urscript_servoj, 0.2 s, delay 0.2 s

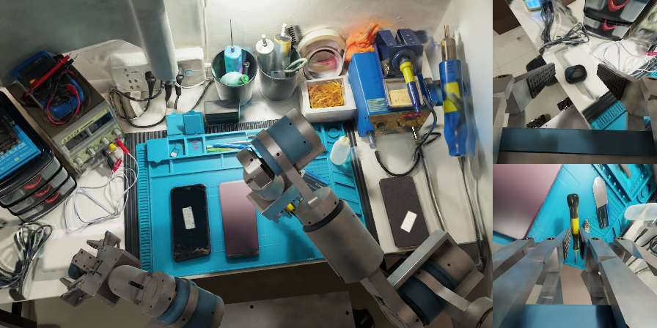R joints 135 -114 -118 -70 -15 119 -5, 391 -88 57, 16 -25 -96, 52 -80 29, 14. L joints -73 -103 152 -116 70 120 -81, 325 330 67, 37 53 -76, 82 -57 0, 74. Camera 59 39 1000, 42 -5 -90, -11 -99 0
servoj([2.3480, -1.9852, -2.0537, -1.2235, -0.2573, 2.0796, -0.0833]) # right
rq_move(217) # right
servoj([-1.2827, -1.8041, 2.6601, -2.0251, 1.2164, 2.1021, -1.4202]) # left
rq_move(53) # left

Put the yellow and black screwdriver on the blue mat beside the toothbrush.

servoj([2.3316, -1.9811, -2.0546, -1.2055, -0.2577, 2.0495, -0.0780]) # right
rq_move(255) # right
rq_move(48) # left
